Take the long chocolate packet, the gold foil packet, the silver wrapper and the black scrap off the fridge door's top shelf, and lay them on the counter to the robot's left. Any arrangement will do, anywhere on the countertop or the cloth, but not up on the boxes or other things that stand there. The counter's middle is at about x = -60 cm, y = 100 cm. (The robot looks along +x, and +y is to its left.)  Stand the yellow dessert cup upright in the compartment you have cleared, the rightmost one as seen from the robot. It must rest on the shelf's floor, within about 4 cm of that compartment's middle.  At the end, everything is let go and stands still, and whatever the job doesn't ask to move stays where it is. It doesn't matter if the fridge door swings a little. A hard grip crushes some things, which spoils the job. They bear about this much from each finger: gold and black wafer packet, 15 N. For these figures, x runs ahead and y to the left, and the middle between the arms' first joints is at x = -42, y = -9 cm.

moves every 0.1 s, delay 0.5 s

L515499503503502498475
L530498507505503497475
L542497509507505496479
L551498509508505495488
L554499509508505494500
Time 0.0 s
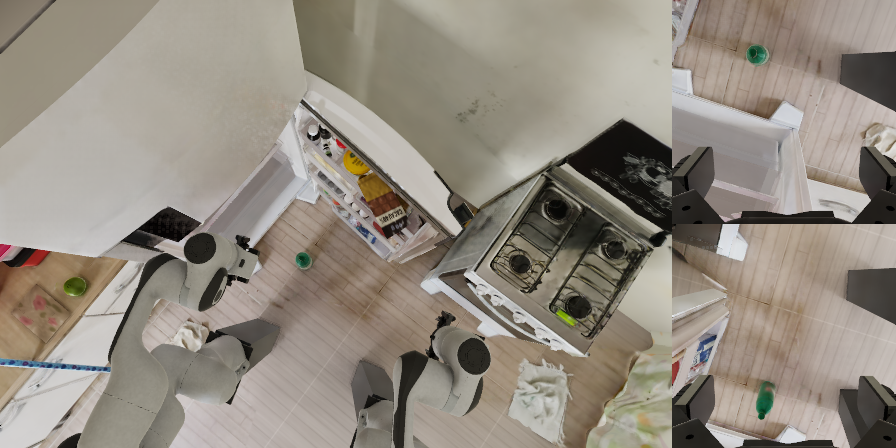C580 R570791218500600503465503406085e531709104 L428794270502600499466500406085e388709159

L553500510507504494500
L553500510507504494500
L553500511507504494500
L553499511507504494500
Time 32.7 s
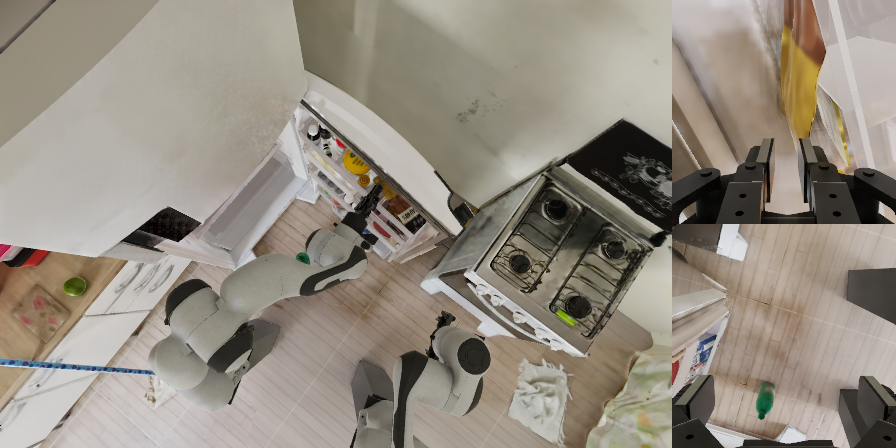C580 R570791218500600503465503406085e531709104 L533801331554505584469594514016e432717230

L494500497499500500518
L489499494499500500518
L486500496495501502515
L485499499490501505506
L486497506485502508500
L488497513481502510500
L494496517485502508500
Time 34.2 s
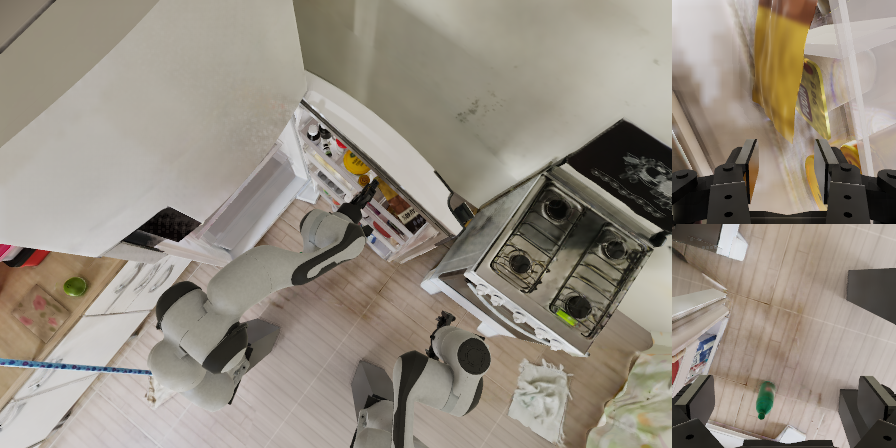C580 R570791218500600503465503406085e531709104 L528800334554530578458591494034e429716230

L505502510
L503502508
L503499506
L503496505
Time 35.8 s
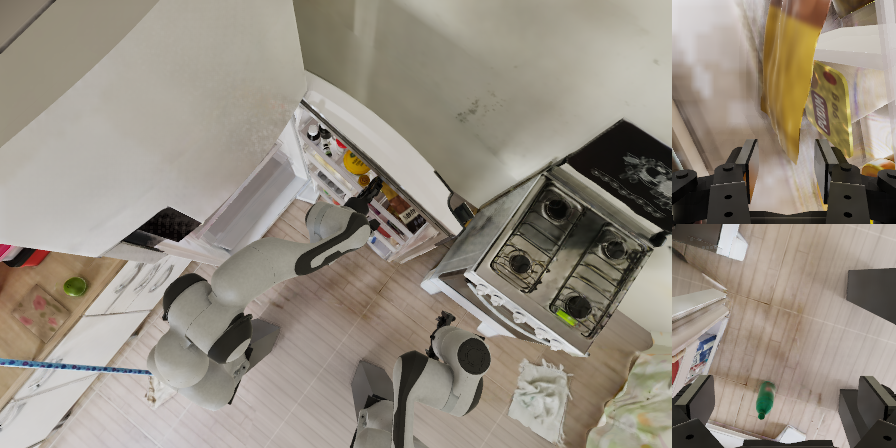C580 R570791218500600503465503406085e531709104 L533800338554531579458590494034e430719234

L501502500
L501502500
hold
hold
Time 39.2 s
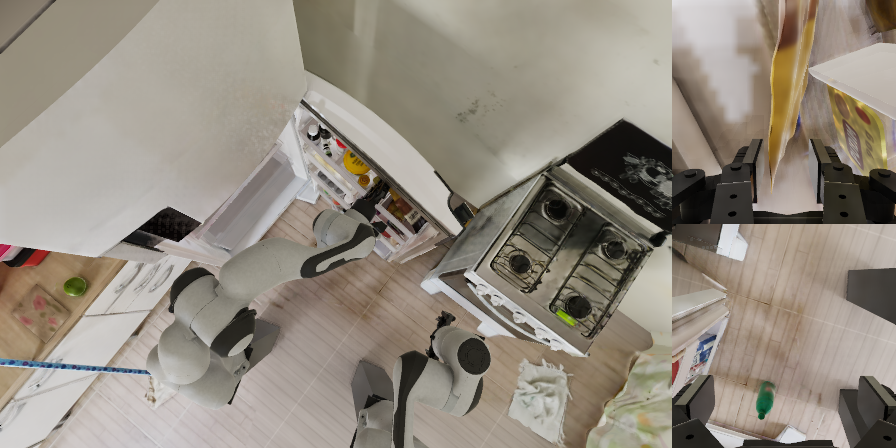C580 R570791218500600503465503406085e531709104 L540799339556516581464593507028e431721237

hold
hold
L500500501500500501492
L500499501500500501492
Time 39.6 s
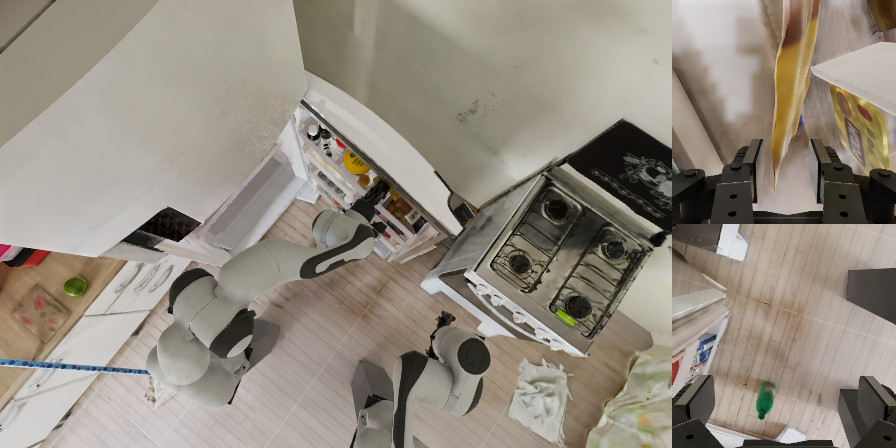C580 R570791218500600503465503406085e531709104 L540798338557516581464593507028e431721237

L500498501500500501495
L500498501
L499498501498499498500
L499499501496499495500
L498500501494498493500
L498500501494498492500
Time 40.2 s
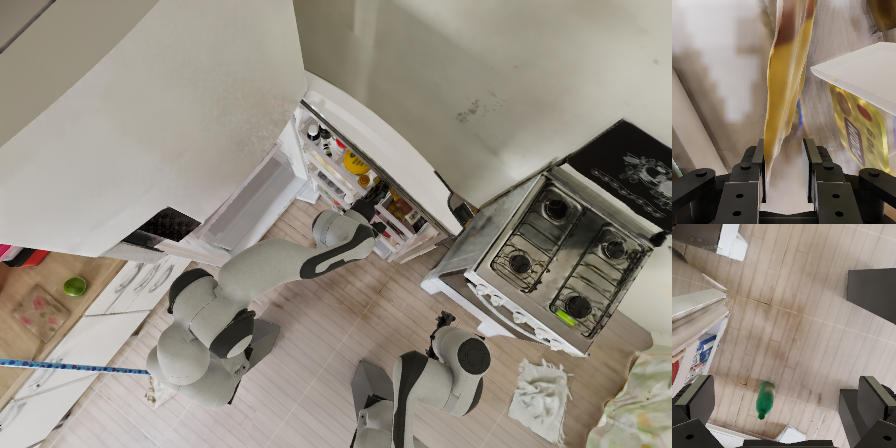C580 R570791218500600503465503406085e531709104 L539798338557516581464593507020e431721236

L498500501493498492500
L498500501493498491500
L498500501493498491500
L498500501493498491500
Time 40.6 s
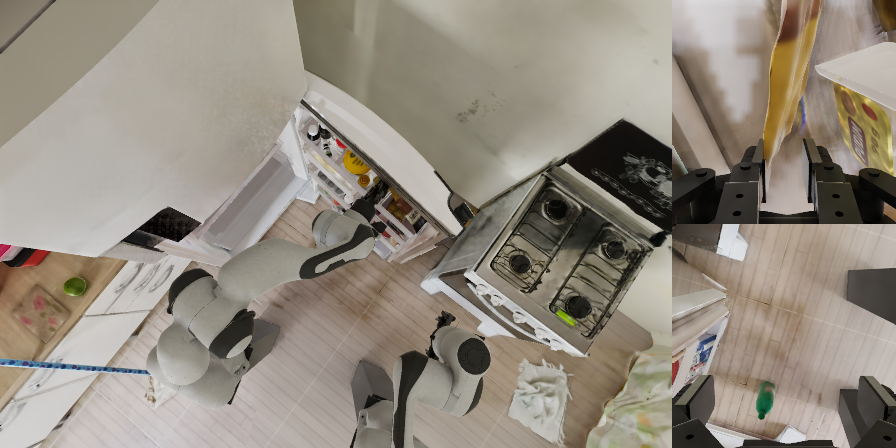C580 R570791218500600503465503406085e531709104 L539798339556515581467594505020e431721236

L498501501493498491500
L498501501493498491500
L497500500494498492500
L496500500494498492500
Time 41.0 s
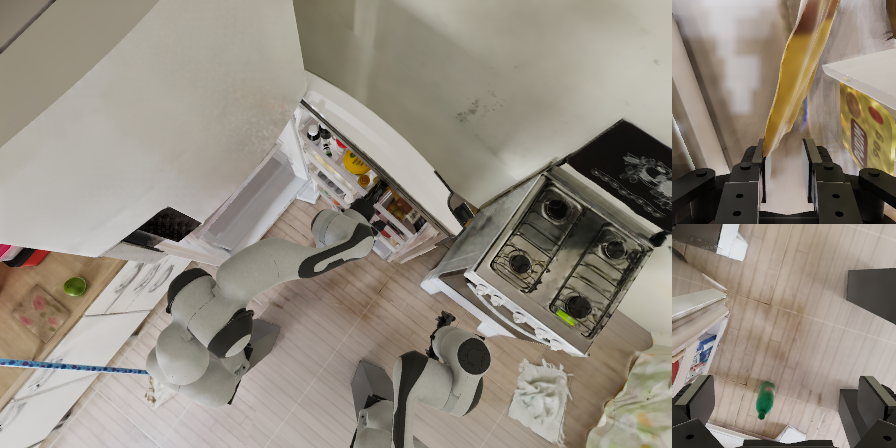C580 R570791218500600503465503406085e531709104 L539798339556515581475597499020e430721237

L495499499495498493500
L494499499495498493500
L493498499495497493500
L493498498496497493500
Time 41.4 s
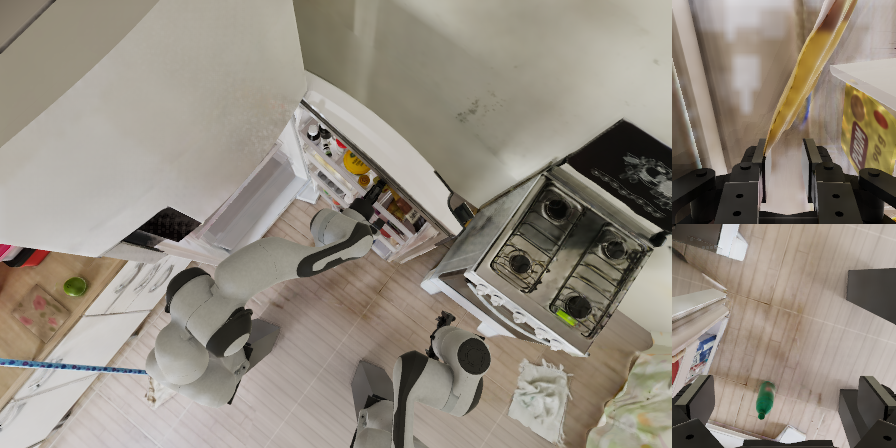C580 R570791218500600503465503406085e531709104 L538798339556516581484598492020e429721237

L492498497496497493500
L491498496497497494500
L490498496497496494500
L489498496498496494500
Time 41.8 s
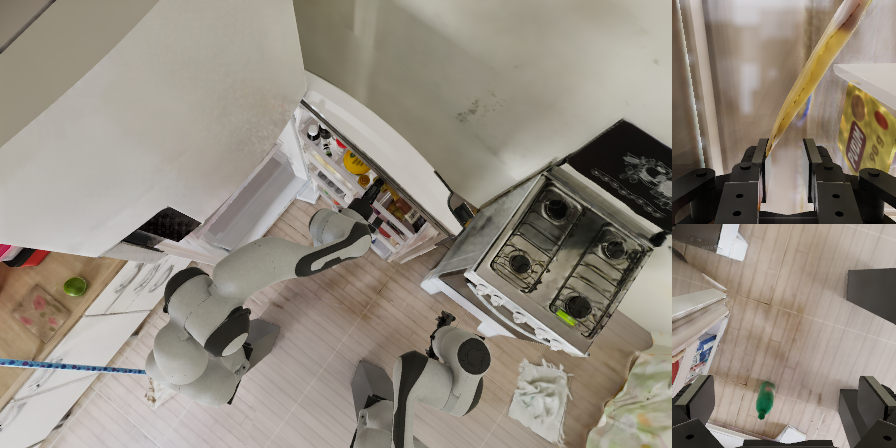C580 R570791218500600503465503406085e531709104 L537798339556516581490599487020e428720237

L489498495498496494500
L489498495498496494500
L491498496498496495500
L491498496498496495500
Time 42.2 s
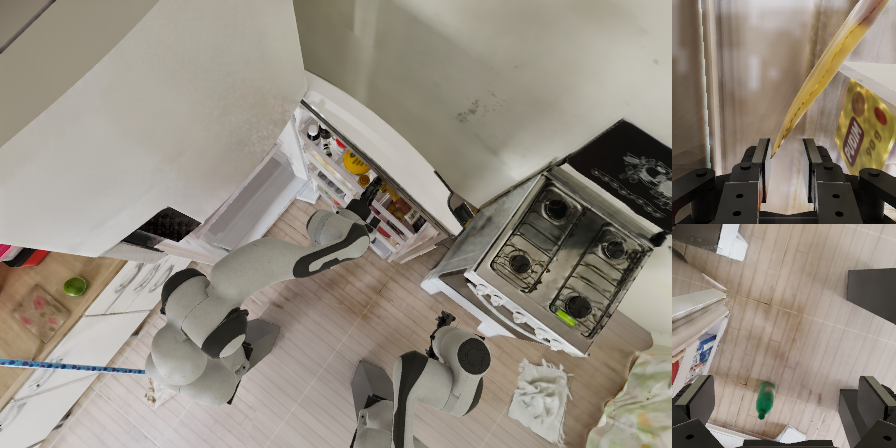C580 R570791218500600503465503406085e531709104 L535798338555516582496598483020e427719236

L490498496498496495500
L492499498499496496500
L494499499499497497500
L496499500499497498500
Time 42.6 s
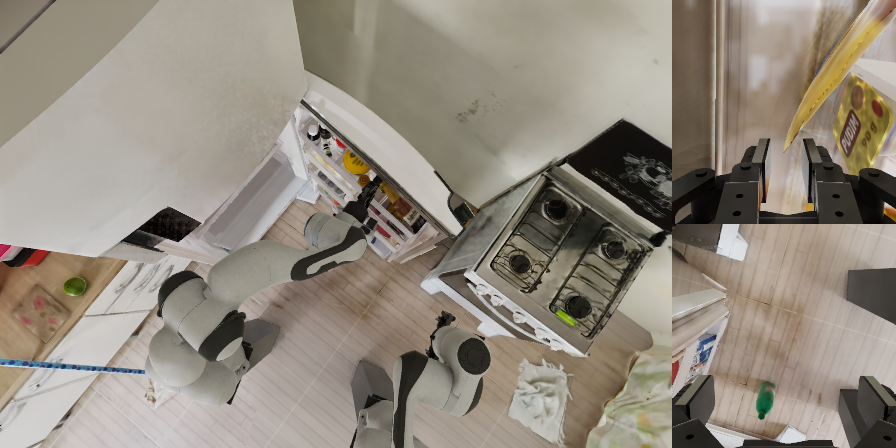C580 R570791218500600503465503406085e531709104 L532797337554515583501598481020e426718235

L497499501499497499500
L497499501500497499500
L498499501
hold
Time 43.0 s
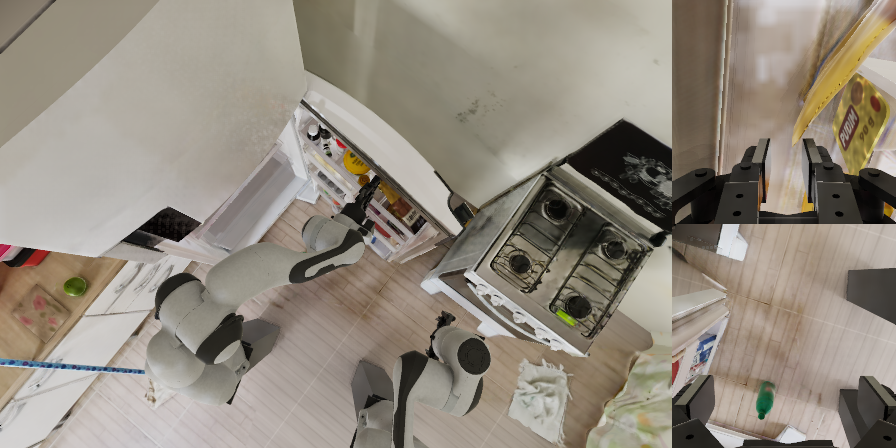C580 R570791218500600503465503406085e531709104 L531797336554514583504598480020e426717234

hold
hold
hold
hold
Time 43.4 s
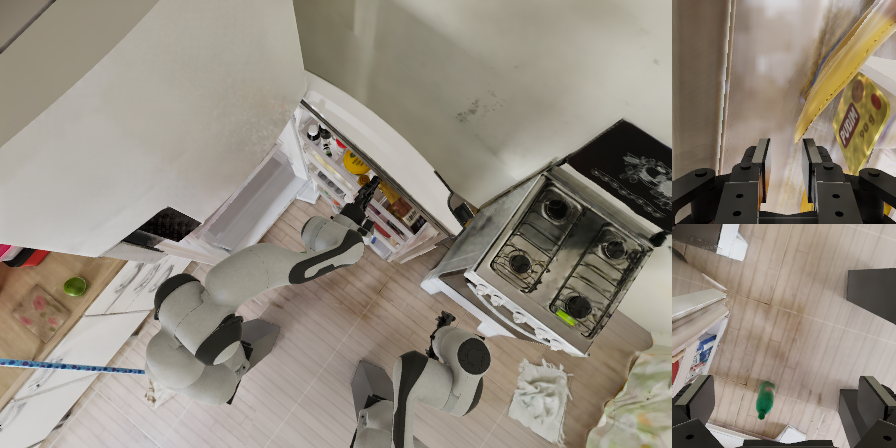C580 R570791218500600503465503406085e531709104 L530797336553514584506598480020e425716233

L496500495500500501522
L491499489500500500522
L490498484500501502518
L489498481501502503510
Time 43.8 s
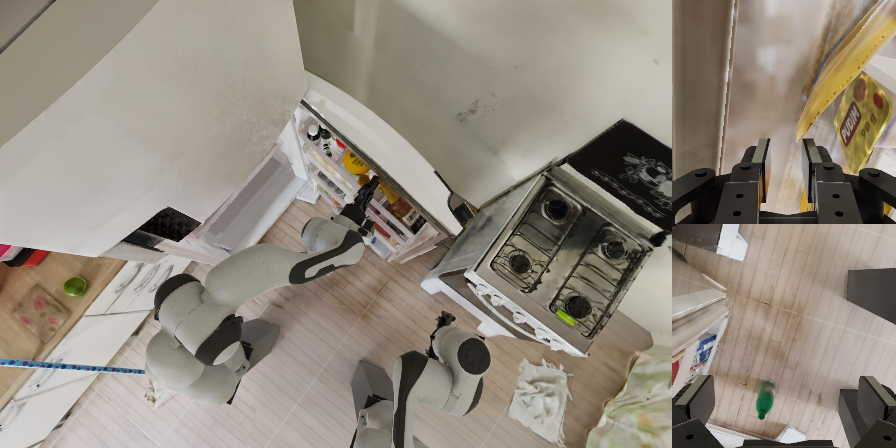C580 R570791218500600503465503406085e531709104 L530797336552514584506598480020e425716233

L497499479504504509500
L504502478506506514500
L512505478508509519500
L517508477509510522500
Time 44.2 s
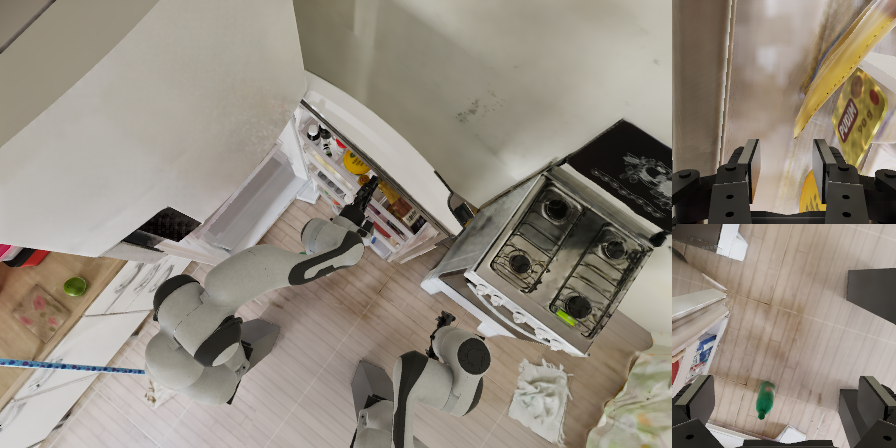C580 R570791218500600503465503406085e531709104 L529797334552514584505598480041e425715232

L520509478508511523500
L519509481507510521500
L516507485505508518500
L511505491503506512500
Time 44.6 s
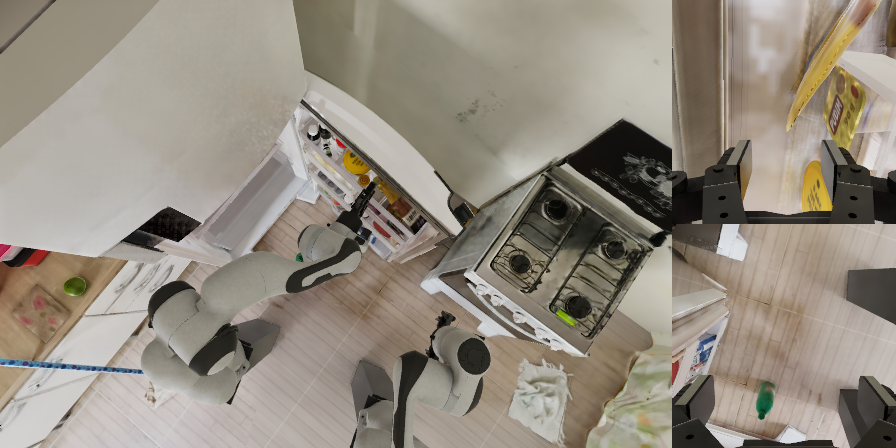C580 R570791218500600503465503406085e531709104 L528797329553516583493599486042e424713229

L510503494502505510500
L510503495502505510500
L511503495502505510500
L512503495501505510500
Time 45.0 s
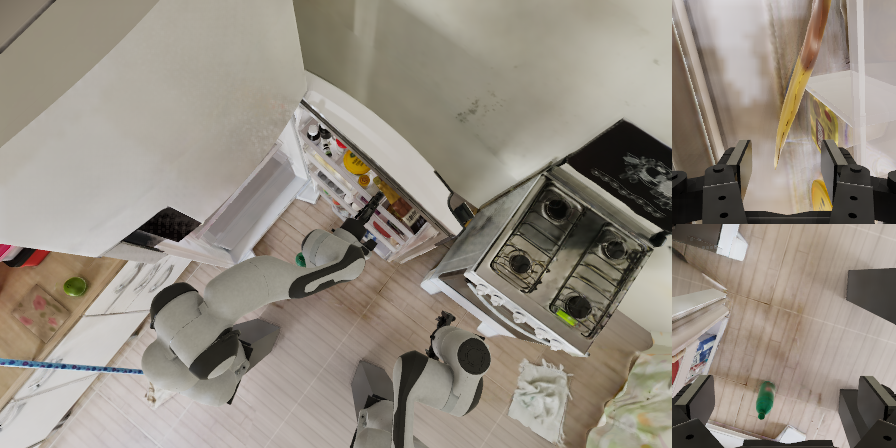C580 R570791218500600503465503406085e531709104 L533800322557519580472596497042e425713228

L513503495501505510500
L512502496501505509500
L510502498500504506500
L509501500499503504500
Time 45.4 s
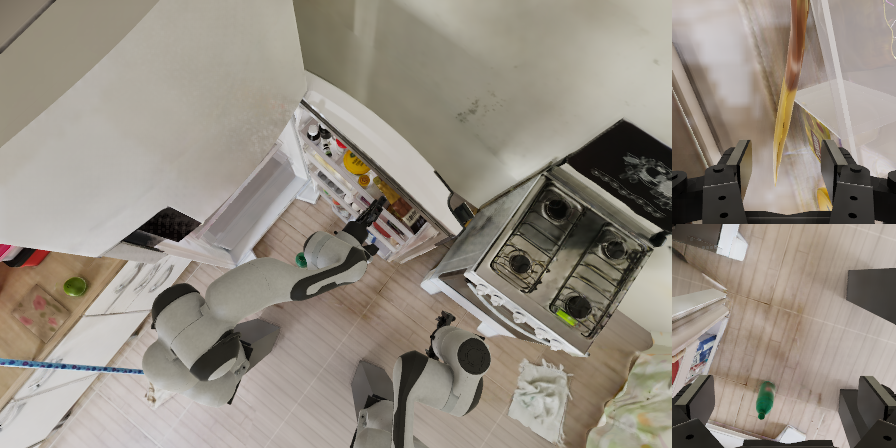C580 R570791218500600503465503406085e531709104 L534801320558521579463593502042e426713227

L507501501498502502500
L507501502498501502500
L507501502498501501500
L507501502498502501500
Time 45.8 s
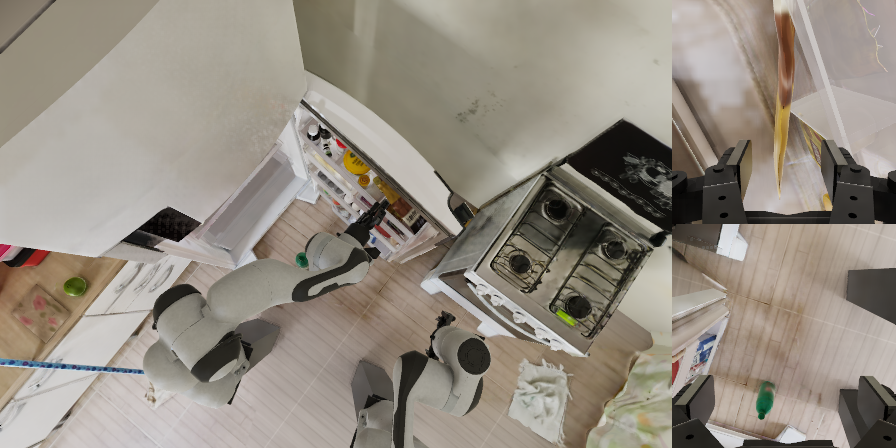C580 R570791218500600503465503406085e531709104 L536801318558524578456590506042e426713227

L507500501
L506501501
L504502501
L503504501
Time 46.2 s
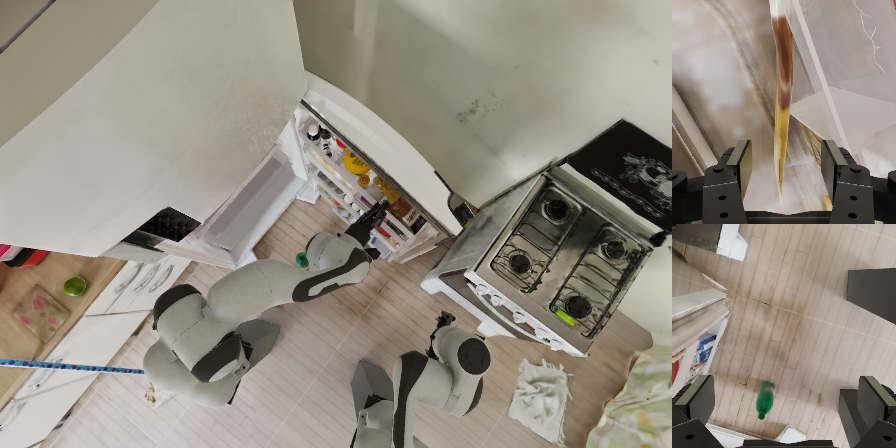C580 R570791218500600503465503406085e531709104 L536801318558524578455589506042e426713227

L502504501
L501504501
L501502501
hold
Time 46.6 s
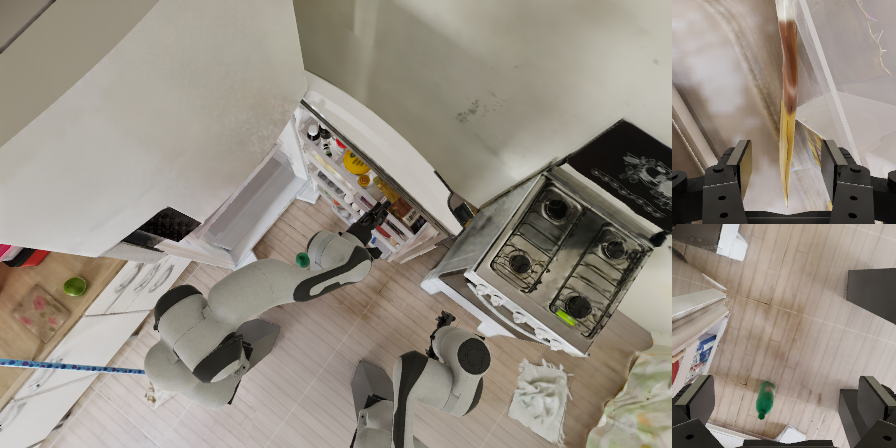C580 R570791218500600503465503406085e531709104 L537800318559526577454589506042e427713227

hold
hold
hold
hold
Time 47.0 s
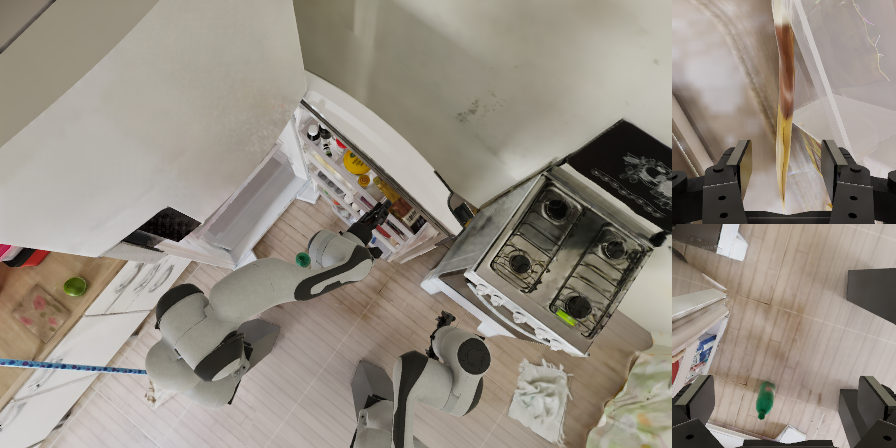C580 R570791218500600503465503406085e531709104 L538802318559526576454589505042e427714227

hold
L502500496499501500486
L504501493499502500486
L507502492499503500490
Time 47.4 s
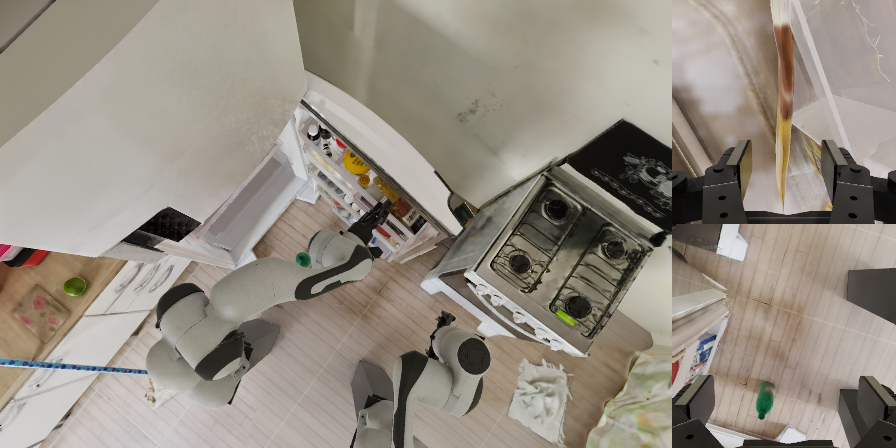C580 R570791218500600503465503406085e531709104 L538802319559526576454589505042e428714227

L509503492499503500500
L511503497
L512504502
L512505506
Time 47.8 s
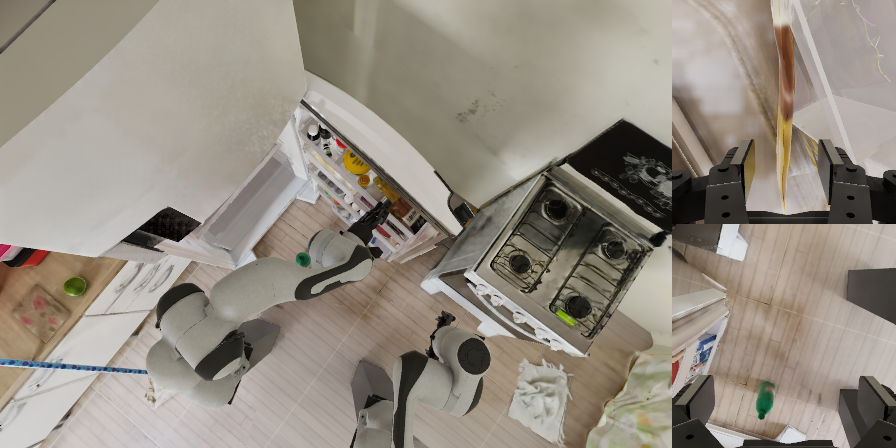C580 R570791218500600503465503406085e531709104 L538802318560526576454589506029e428714227

L513506509
L512507509
L512507509
L510506508
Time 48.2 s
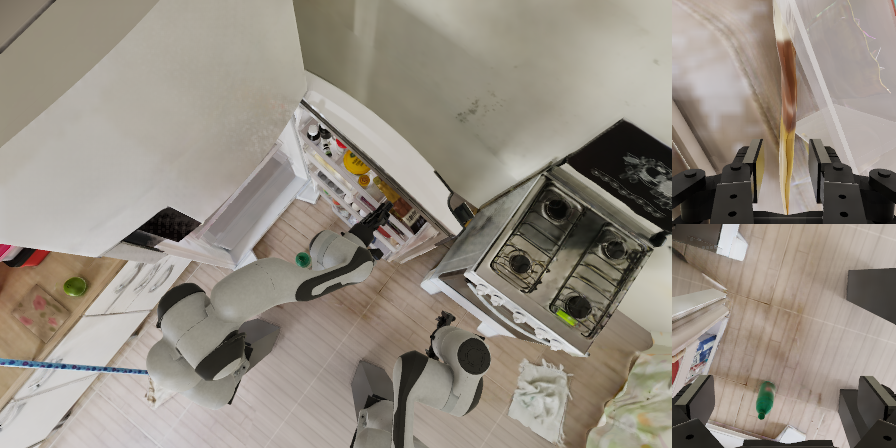C580 R570791218500600503465503406085e531709104 L540802317561526575454589507028e428714228

L510505507
L509504507
L509504507e501509513
L507504505e500507511
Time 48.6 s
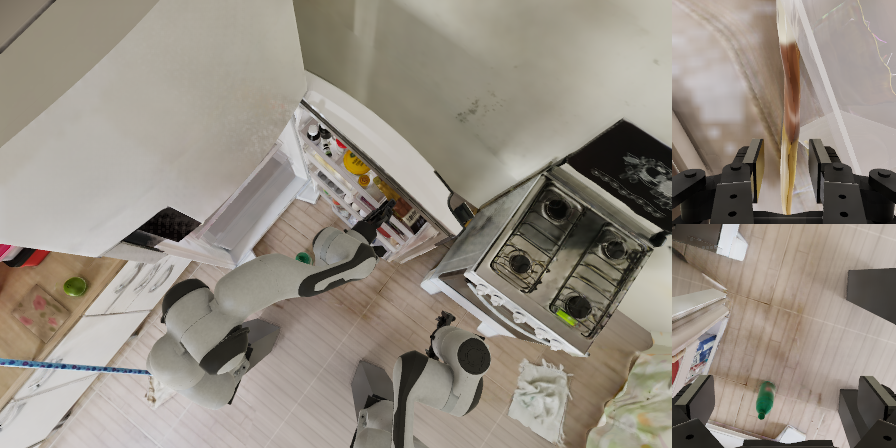C580 R570791218500600503465503406085e531709104 L542803320561526575455589506028e430716230

L505504503
L503504502
L503505502
L503505502
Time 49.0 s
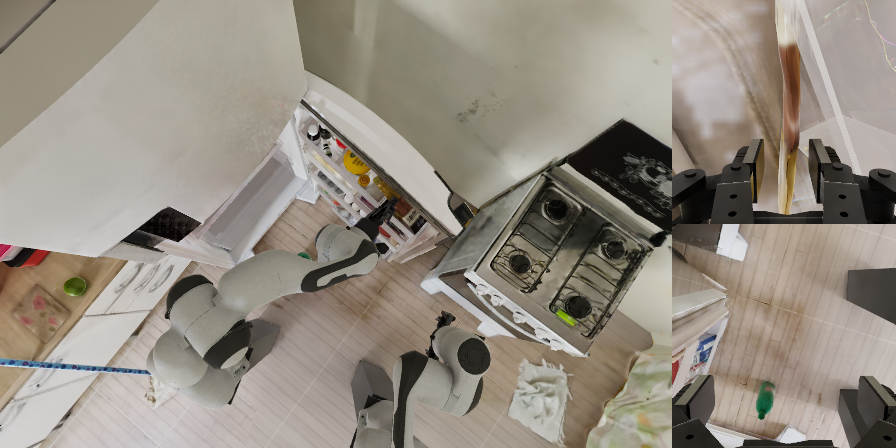C580 R570791218500600503465503406085e531709104 L544804322561526574456589506028e431718233

L502505502
L502505502
L502505502
L501505502
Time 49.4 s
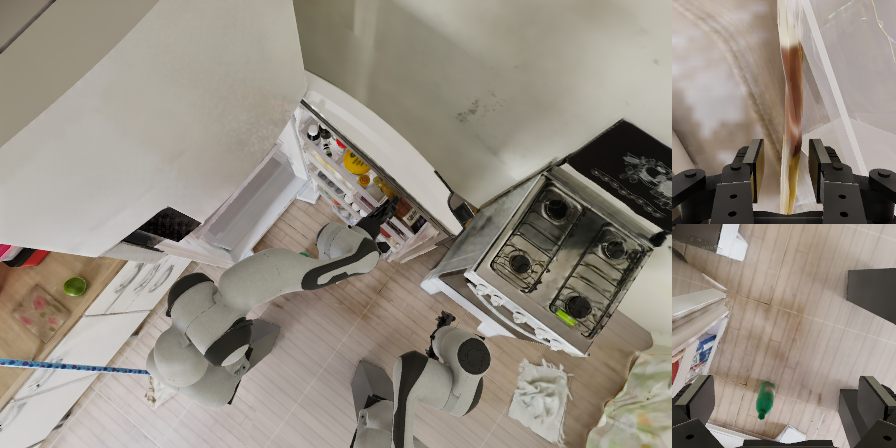C580 R570791218500600503465503406085e531709104 L545804322562526574455589506028e431719234

L501505501
L501504501
L501504501
L500504501
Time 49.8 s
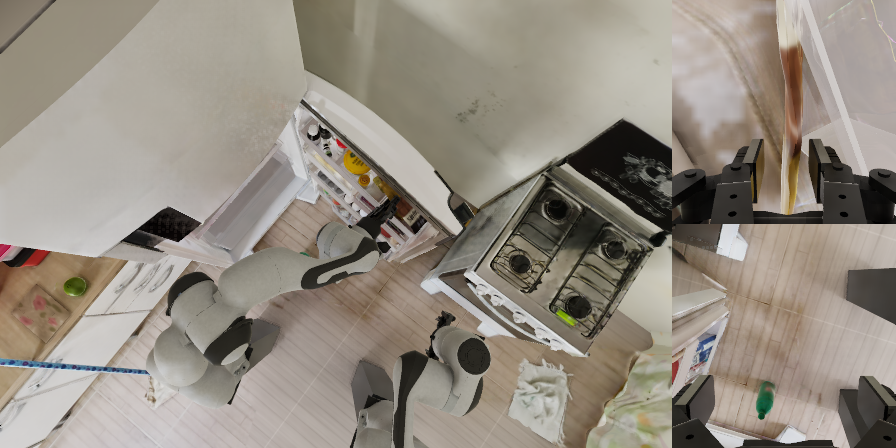C580 R570791218500600503465503406085e531709104 L545804323562526574455589507028e431719234

L500504501
L499504500
L499504500
L499504500
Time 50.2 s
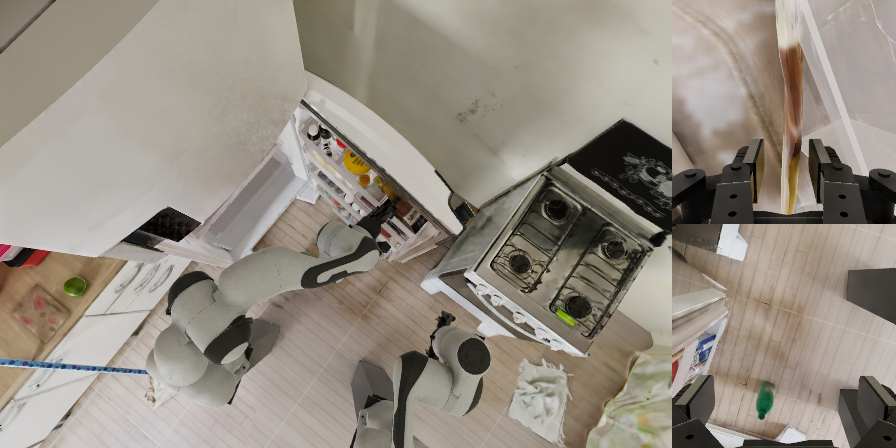C580 R570791218500600503465503406085e531709104 L546804323562526574454589507028e431719234

L499504500
L499503500499499501490
L500502500499499501490
L500500500499499501493
L501495499
L501494499
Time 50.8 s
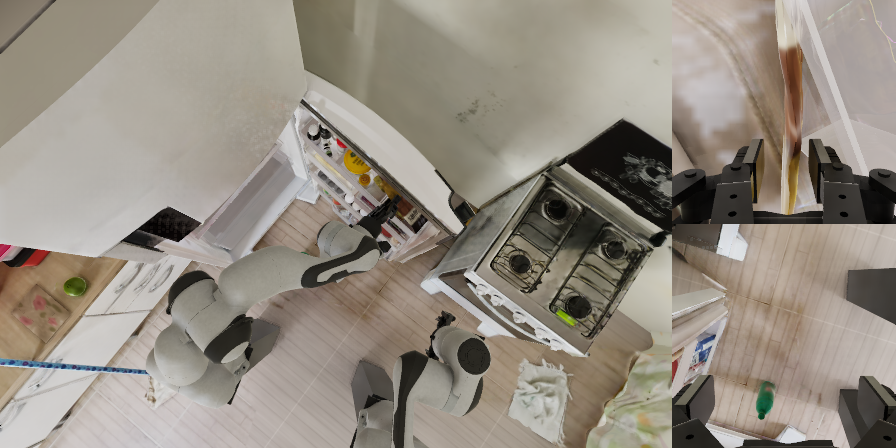C580 R570791218500600503465503406085e531709104 L546804323562526574454589507028e431720235

L501492499
L501492499
L500493499
L500493498
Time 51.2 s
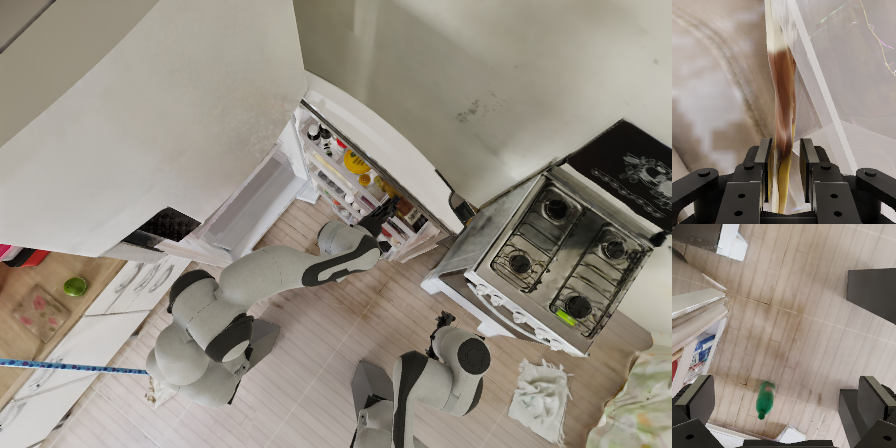C580 R570791218500600503465503406085e531709104 L546805323562527574453588506018e431720235

L499493498
L499493498
L499493498
L499493498
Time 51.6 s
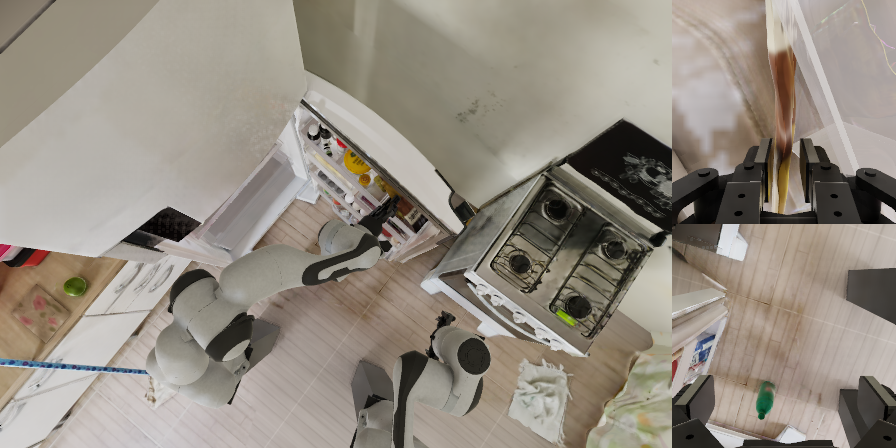C580 R570791218500600503465503406085e531709104 L546805323561528574453588506018e431720236

L499494498
L498494498
L498495498
L498497498
L498499498
